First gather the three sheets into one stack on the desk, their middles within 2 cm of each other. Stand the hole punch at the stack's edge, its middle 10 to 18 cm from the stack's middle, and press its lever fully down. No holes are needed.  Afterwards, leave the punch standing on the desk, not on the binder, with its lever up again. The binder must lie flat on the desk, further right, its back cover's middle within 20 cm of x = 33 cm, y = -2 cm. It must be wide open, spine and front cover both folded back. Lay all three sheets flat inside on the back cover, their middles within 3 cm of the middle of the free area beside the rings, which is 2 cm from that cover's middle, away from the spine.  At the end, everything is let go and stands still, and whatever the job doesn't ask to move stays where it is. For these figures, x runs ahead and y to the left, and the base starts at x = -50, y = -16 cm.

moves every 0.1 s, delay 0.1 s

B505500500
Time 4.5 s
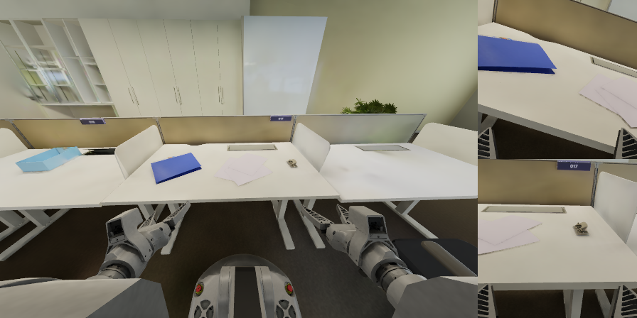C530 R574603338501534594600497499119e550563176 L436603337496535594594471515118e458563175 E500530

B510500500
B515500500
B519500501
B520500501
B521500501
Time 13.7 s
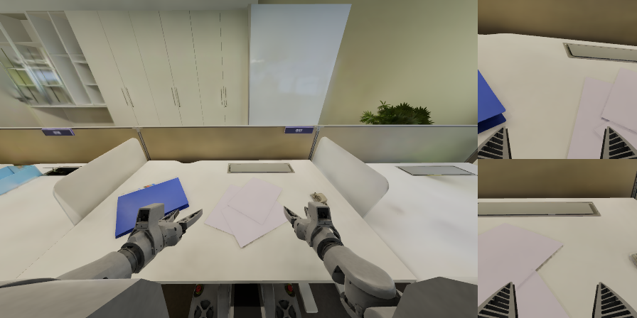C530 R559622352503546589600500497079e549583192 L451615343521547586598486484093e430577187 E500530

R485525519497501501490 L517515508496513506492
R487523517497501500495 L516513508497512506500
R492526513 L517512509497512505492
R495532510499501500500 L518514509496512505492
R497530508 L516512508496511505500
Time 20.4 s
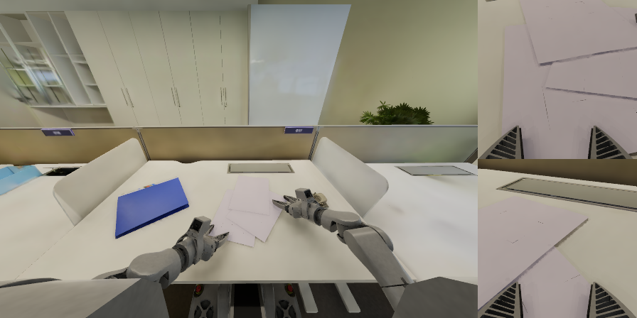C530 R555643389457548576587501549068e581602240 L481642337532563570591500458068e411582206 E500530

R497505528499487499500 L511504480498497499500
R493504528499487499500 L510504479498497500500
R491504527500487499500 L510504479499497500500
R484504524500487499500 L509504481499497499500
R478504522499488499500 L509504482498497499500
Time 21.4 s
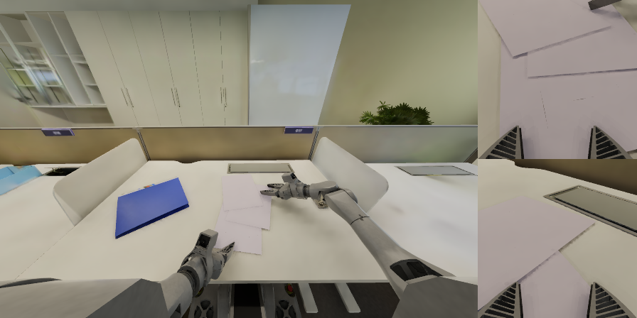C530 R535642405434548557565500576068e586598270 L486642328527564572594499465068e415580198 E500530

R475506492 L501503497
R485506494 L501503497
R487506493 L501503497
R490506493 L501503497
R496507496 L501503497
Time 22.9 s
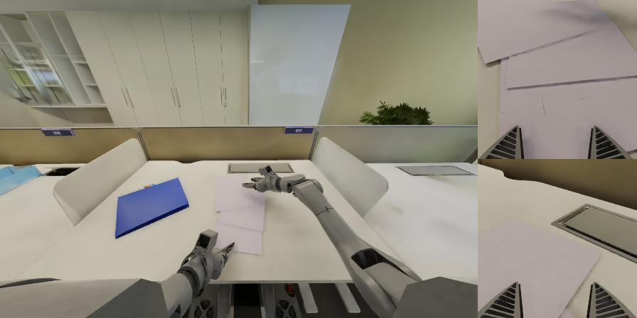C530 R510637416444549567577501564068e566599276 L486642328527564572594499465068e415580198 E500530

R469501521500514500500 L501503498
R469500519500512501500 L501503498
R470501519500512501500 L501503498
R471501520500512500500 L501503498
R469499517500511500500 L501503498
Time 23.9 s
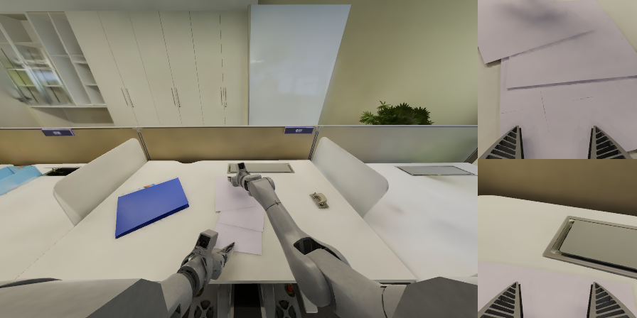C530 R489638431470550581594501534068e535591280 L486642328527564572594499465068e415580198 E500530

R492498508501504500500e500496508 L501503498
R496499507501503499500 L501503498
R496499506 L501503498
R492498505501502500500 L501503498
R493498505 L501503498
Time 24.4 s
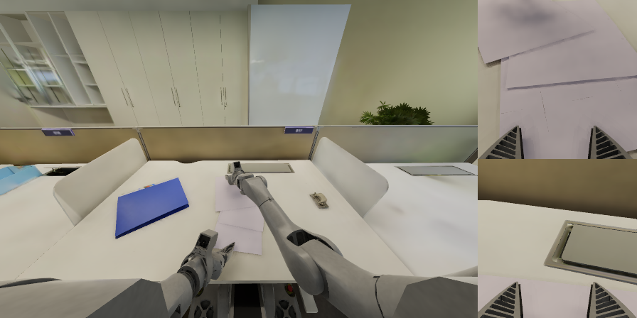C530 R486638434475550583596501528068e533588283 L486642328527564572594499465068e415580198 E500530

R493498504501502500500e502498507 L501503498
R496498504e506499507 L501503498
R502499505 L501503498
R502499503 L501503498
L501503498
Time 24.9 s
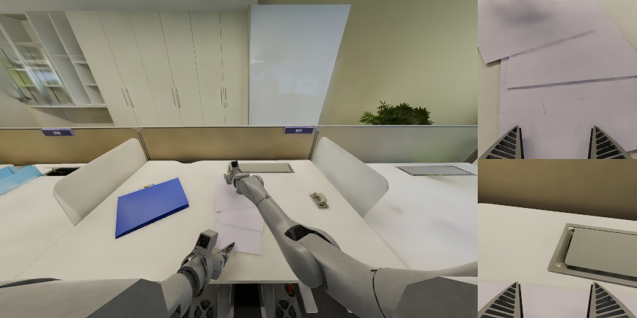C530 R485637435477549584596500527068e533587285 L486642328527564572594499465068e415580198 E500530

L501503498
L501503498
L501503498
L501503498
L501503498
L501503498
R509506506499506500500 L501503498
R519511512499511500500 L501503498
R512511510500508501500 L501503498
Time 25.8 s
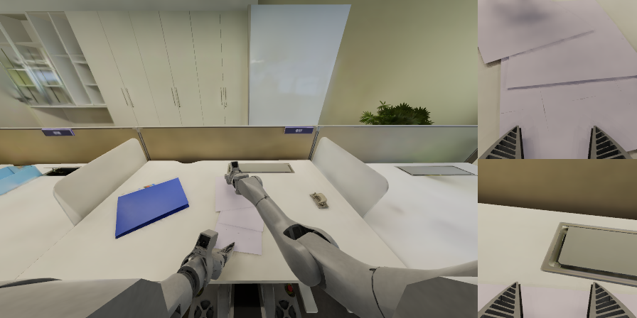C530 R489640438484550585598500518068e532586286 L486642328527564572594499465068e415580198 E500530

R503511505500503501500 L501503498
R501511502e508501506 L501503498
R502509501e510503506 L501503498
R506506502 L501503498
R505505500 L501503498
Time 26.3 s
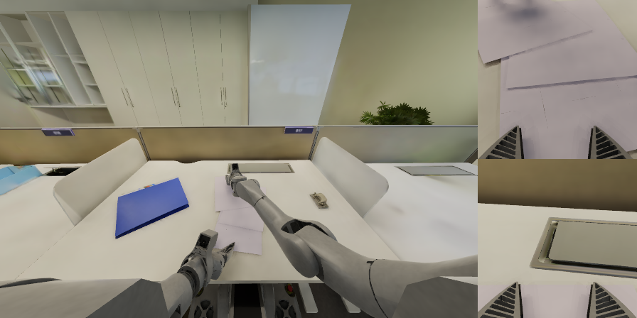C530 R489643439485549586599502517068e532585288 L486642328527564572594499465068e415580198 E500530

R512506498499503499500 L501503498
R520507497499505499500 L501503498
R528508493499508500500 L501503498
R534507491499510500500 L501503498
R535508489499510500500e509511490 L501503498
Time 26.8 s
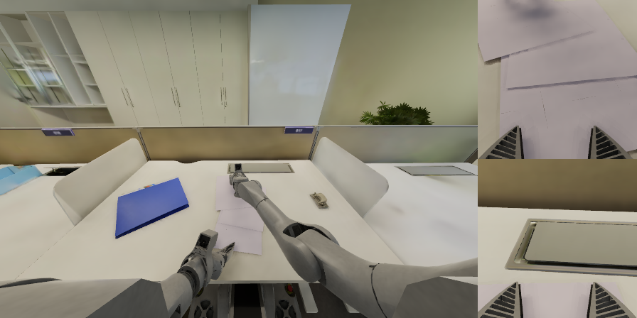C530 R500642438496548587600501504068e534588285 L486642328527564572594499465068e415580198 E500530

R535508489498510500500e511511491 L501503498
R536507489499510499500 L501503498
R535507488499509499500 L501503498
R535507487499509500500 L501503498
R536508487498510500500 L501503498
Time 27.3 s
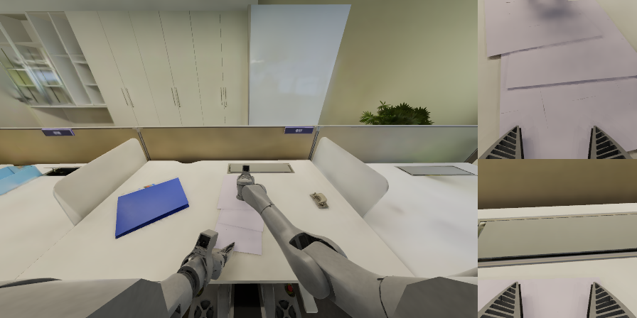C530 R517642434511548587599501487068e536591281 L486642328527564572594499465068e415580198 E500530

R527508488498508500500 L501503498
R517507490499505499500 L501503498
R509507493e506504498 L501503498
R506507496e506503500 L501503498
R503498502496500500510 L501493498
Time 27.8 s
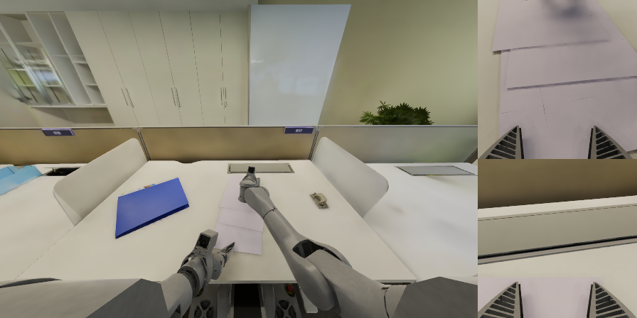C530 R523643431516548586598501481068e536592280 L486642328527564572594499465068e416580197 E500530

R501490507494500501510 L501483498
R498491517491500502540 L505486493500495499500
R494495523491500502540 L507493491501491499500
R493495522492500501527 L507498489501491500500
R494496518493500501510 L504499492501493500500
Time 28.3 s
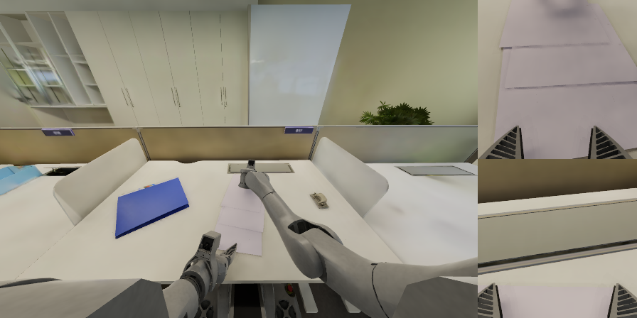C530 R522641439515561578598501481118e534583291 L488638323520565574597499474068e420580194 E500530

R496496514495500501500 L503499494500495499500
R497497508 L502501495500495500500
R498500503 L502502496501495500500
R499502500e506501504 L503502497501496500500
Re507502503 L502502497501496500500
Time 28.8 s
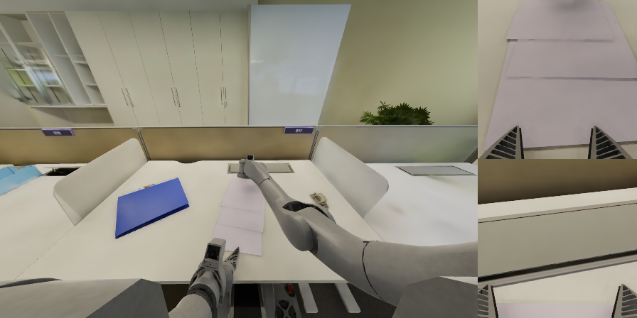C530 R520641441514564576598501481119e533577298 L490640320515565575598499481068e424579191 E500530

R505499502 L502501498501496499500
R502500501 L502501497500497499500
L502501497500497500500
hold
hold
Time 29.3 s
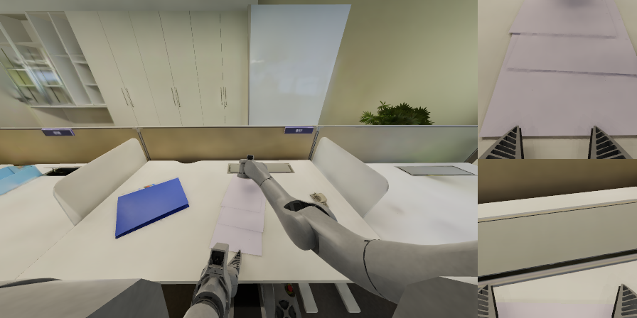C530 R521640441515564576598500481119e534578298 L491641318512565575599499485068e427579190 E500530

L499498502
L499498502
hold
hold
hold
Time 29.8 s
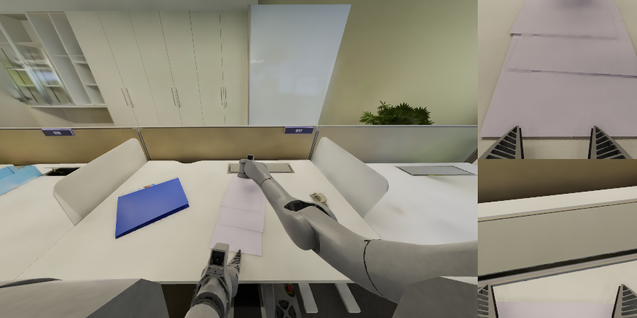C530 R521640441514564576598501481119e534577299 L491640318512565576599499486068e427579190 E500530

hold
R497503505 L499503500
R493505510 L499506499
R489504514500501501500 L500507500
R489502515 L501506501
R492502509 L502503501
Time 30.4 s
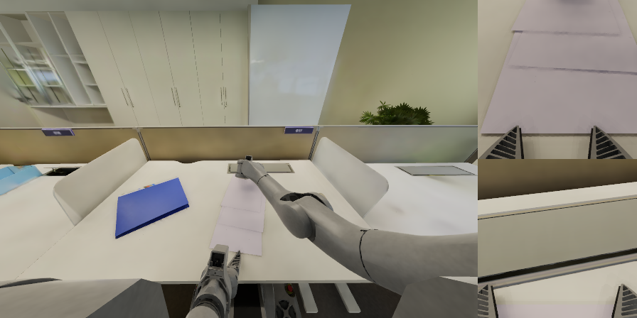C530 R518644445515564575598501479119e532573301 L490642318511564576599499486068e427579189 E500530

R496504503 L502502501
R498504486 L502502500
R498503471 L502502500
R500510458e514546465 L501502500
R502513456e512539465 L501502500
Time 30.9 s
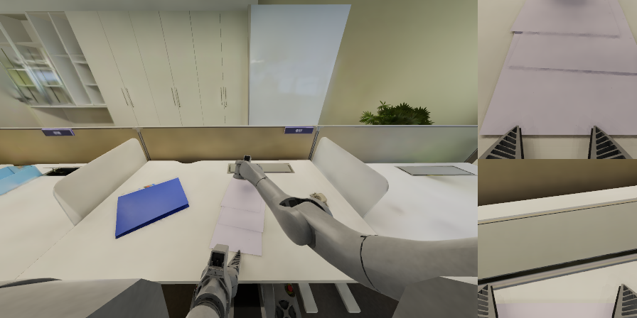C530 R516642438515563576598502479120e532577296 L490642318511564576599499486068e427579190 E500530

R505511471 L502502500
R504511471 L502502500
R504506466499501499500 L501502499
R502508472 L501502499
R499508472 L502502499
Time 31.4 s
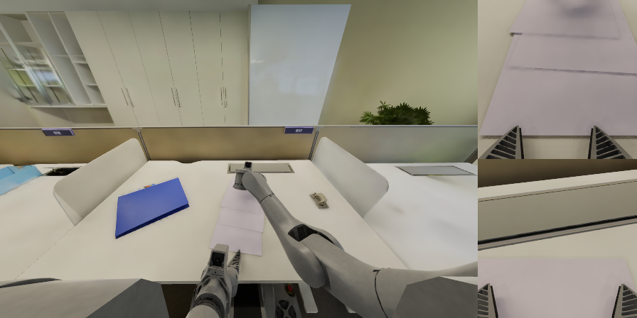C530 R517643424515563576598502479120e535589283 L490642318511564576599499486068e427579190 E500530

R498505467 L501501499
R492507464499498499500e492512466 L501501499
R488508466499497499500e490509467 L501502499
R483509466498496501500 L501501499
R483507467498496500500 L501501499
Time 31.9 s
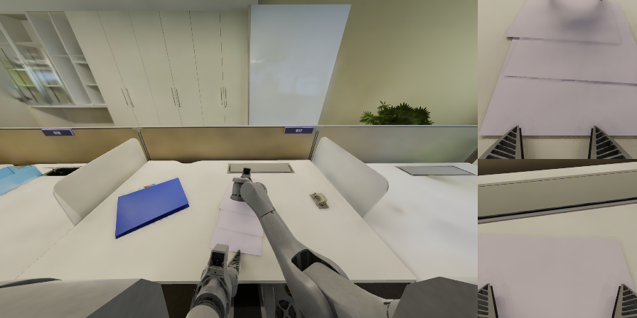C530 R513643410513563577598501482120e533594271 L490642318511564576599499486068e427579190 E500530

R492507479 L501501499
R499507491e495500491 L501501499
R504503508e493495505 L501501499
R505500520 L501501499
R504502512 L501501499
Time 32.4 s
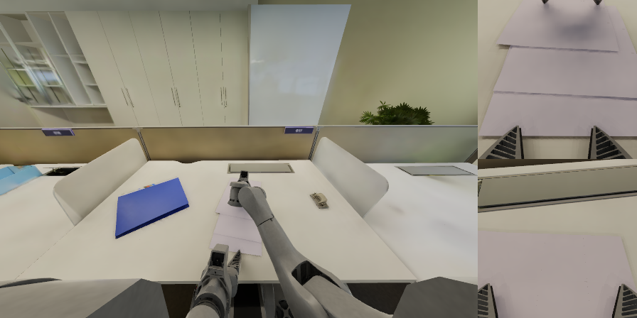C530 R511643409512564576599501483120e531595267 L490642318511564576599499486068e427579190 E500530

R501505499 L501501499
R496506488 L501501499
R493505482500498500500 L501501499
R494506478 L501501499
R495506477e494503478 L501501500
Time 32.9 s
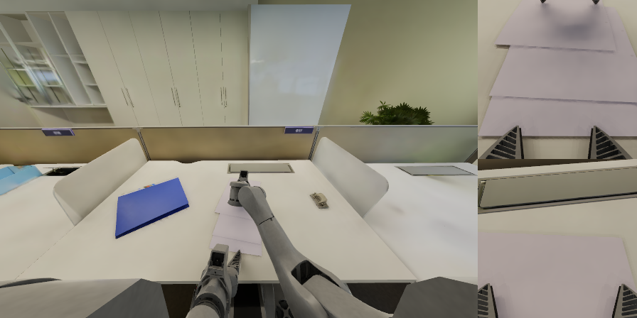C530 R509643404511563577599501485120e531595264 L490642318511564576599499486068e427579190 E500530

R495506477499499499500e492501478
R491506477498497500500
R491506477498497500500
R492506477
R497507484
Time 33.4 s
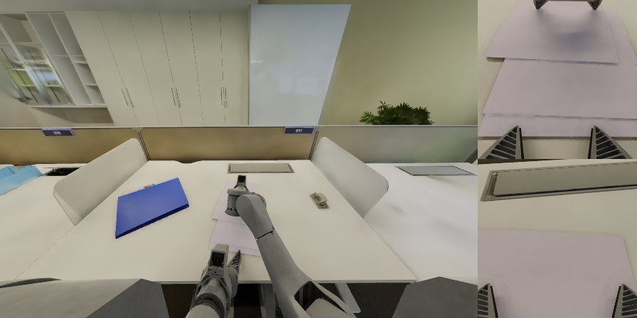C530 R505643395509563577599502487120e530596257 L491642318511564576599499486068e427579190 E500530

R501507492
R510495499 L500497497
R517484502 L500493494
R526480501e497499500 L498488497
R530479499e499500497 L494487502
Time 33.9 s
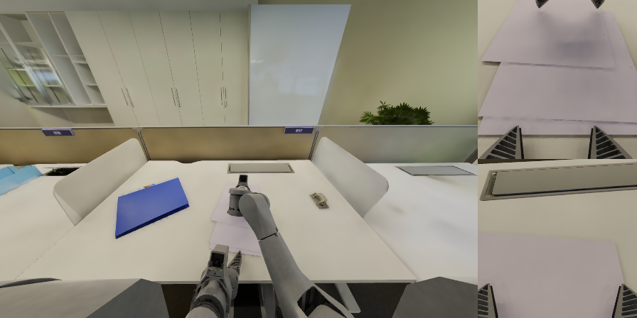C530 R512636395509563577599501487120e530597256 L491639317512565575599498485068e426578189 E500530

R531483495 L492486506
R521492495 L494490505
R522497493500499500500 L494489505
R529498490 L493486507e505500498
R533499489 L493485508e506501498
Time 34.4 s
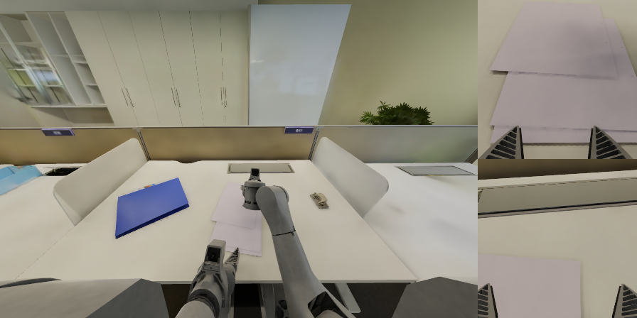C530 R524630394509563577599501488120e533598255 L489635318512565575599499485068e428580190 E500530

R530501488499498500495 L497491520501499500506
R531503487500498500495 L502496533501499500506
R532504487 L505497540
R531505487500498499500 L507497541501499500510
R531504487 L507497541501499500509
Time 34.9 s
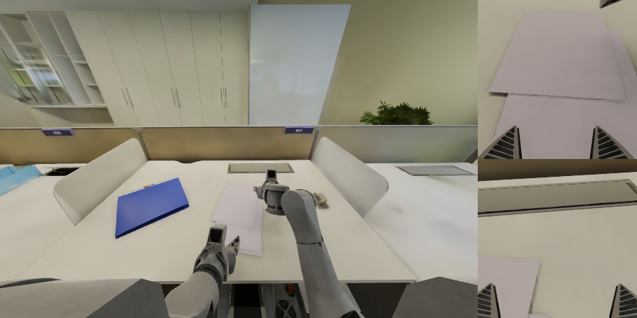C530 R541629389507561579600501490115e543602250 L490634333511565575599499486077e437591202 E500530

R532504486 L508496540502499499505
R531504486499498500494 L508496540502499499510
R531504486500498500494 L507497540501500500510
R531504486 L507497540501500500506
R530503486500498499500 L507496540501499500509
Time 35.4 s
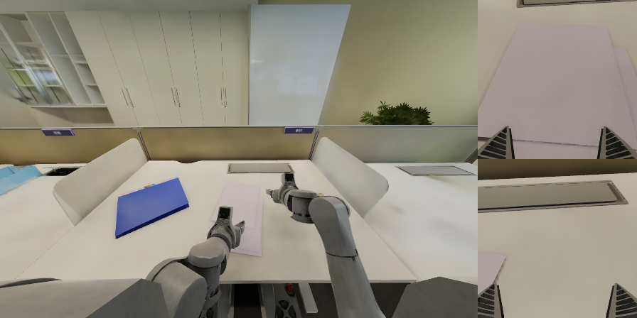C530 R555629384505561579600501492108e554605246 L493634349512565575599499486087e446601219 E500530

R531502487e534503487 L508497540501499500509
R531503486e536502487 L508496540501500500506
R535502488500499499494 L508496539501500500510
R535502488501499499494 L508496540501500500509
R531502487 L508497539501500499506
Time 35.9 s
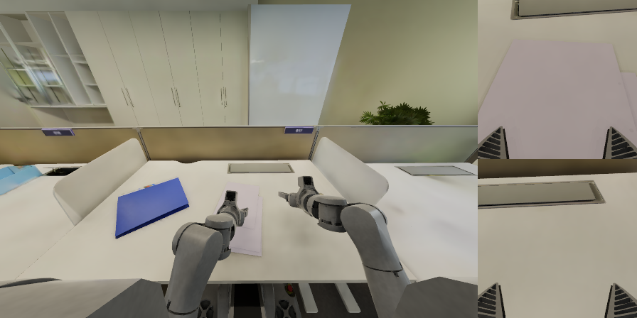C530 R570628379504559580600501495102e569605240 L497634367511565575599499486102e453605238 E500530

R529503486500498499500 L508497539501499499510
R530502487e535492480 L509497539501499500509
R530503487500498500500 L509495539501500500505
R533503487500499499495 L508495540501500500509
R531504486499498499495 L509496541502499499509
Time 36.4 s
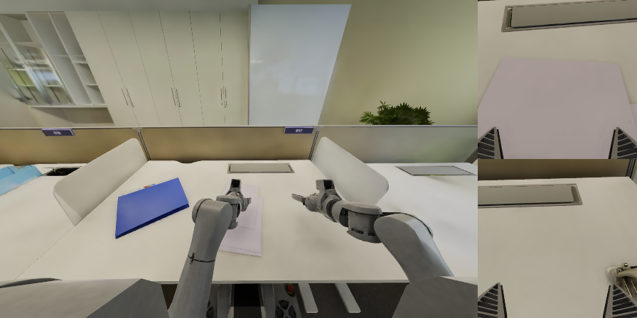C530 R586627375502558582600501497099e584601231 L501636384511566575599500486113e457604254 E500530

R529504486 L509495540502499499506
R529504486500499500500e526484477 L511502537e500494531
R528504487500498500500e524483476 L514507534e498494529
R527505487 L508510530
R519504490 L505505522
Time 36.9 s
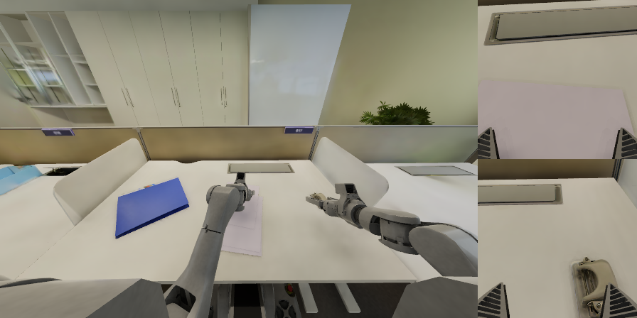C530 R600627370499557582600501500096e594595223 L507640399512565575599499486117e458602267 E500530

R517504492500500499494 L502500512
R518503493500499499494 L501496506
R517503492 L500496504e493499505
R514502493 L499496504e491499506
R511502495 L496497505
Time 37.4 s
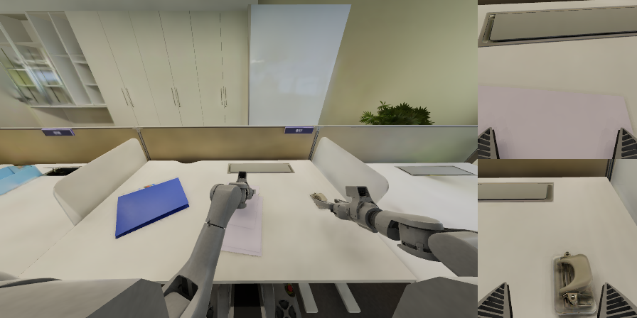C530 R606627367499557582600501501090e598592219 L507640402512565575599498486117e457601270 E500530

R510502496 L498497504
R509502496 L501498502
R509502496
R509502496 Le491499505
R509502496500500499500 Le490499505
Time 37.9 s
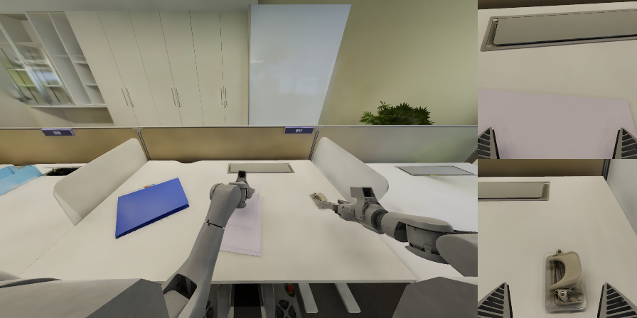C530 R609627366498557582600501501090e599591218 L508639402512564576599498486117e456601271 E500530

R507502496 L496500502
R505502497
R504501498
R504501498
R503501498
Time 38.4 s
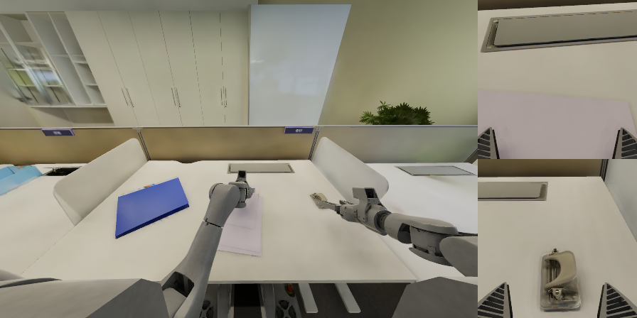C530 R611627366499557582600501501090e599590217 L507639403511564576599499487117e454601272 E500530

R503502498
R502501499
hold
hold
hold
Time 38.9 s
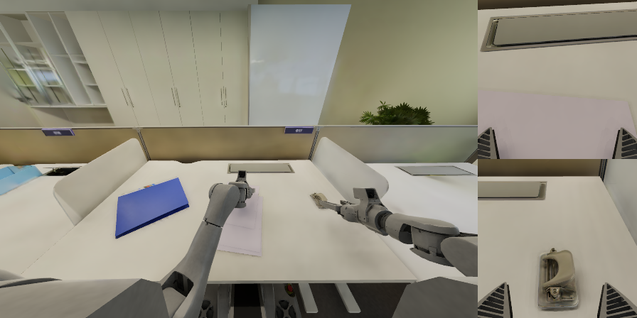C530 R611627365499557582600500501090e599590216 L508640403512564576599499486117e453599275 E500530

hold
L501501515500502500500
L501501530500503500500
L499498532500503500500
L500497530
L500498529500502500500
L500498526500503500500e490486525
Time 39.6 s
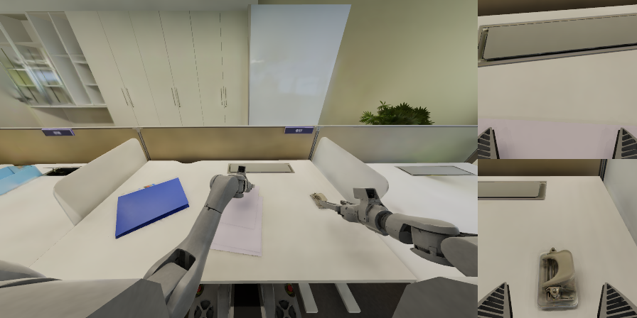C530 R611627365499557582600500501090e599590216 L508640416515565575598499482117e451596284 E500530

L499497522e489488521
L497498514
L498502510
L500505509500501500500
L501505508
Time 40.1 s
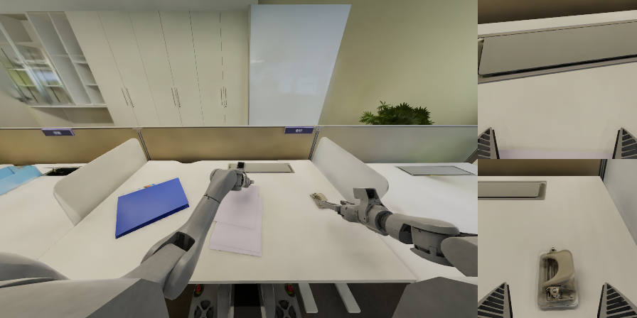C530 R611627365499557582600500501090e599590216 L508641423516565574598499480117e449591291 E500530

L500504507
L501504506
L500503505
L500504502
L500505500
